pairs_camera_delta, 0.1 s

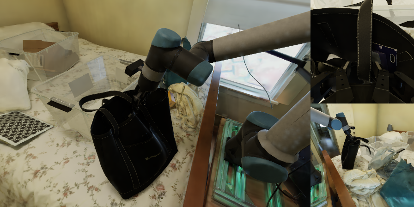R -67 3 622, -36 66 66, 44 -51 74, 45. Camera 701, 7 -78 -63

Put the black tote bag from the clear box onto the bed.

position x=+2 y=-3 z=-3 grip=+12
